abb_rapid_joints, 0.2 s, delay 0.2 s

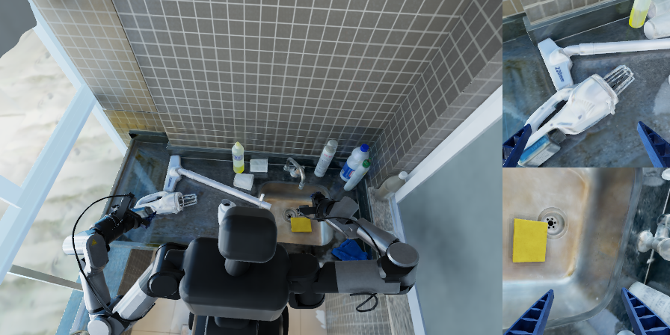R joints -69 -111 80 -131 106 -34 37, 373 -310 306, 48 18 -86, 83 22 52, 67. L joints 34 41 71 -129 -73 -81 -56, 243 421 418, 76 -28 -59, -37 -93 -4, 101. Camera -152 -47 1468, 52 3 -86, 8 -100 1
T_ROB_R: MoveAbsJ [-69.5,-110.7,80.3,-131.2,106.5,-34.0,36.7], vmax, fine, tool0;
T_ROB_R: g_MoveTo 66.6;
T_ROB_L: MoveAbsJ [34.2,40.5,71.0,-129.2,-73.5,-80.5,-56.2], vmax, fine, tool0;
T_ROB_L: g_MoveTo 101.0;

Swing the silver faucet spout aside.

T_ROB_R: MoveAbsJ [-74.1,-110.6,75.6,-130.5,104.6,-32.8,32.7], vmax, fine, tool0;
T_ROB_R: g_MoveTo 65.5;
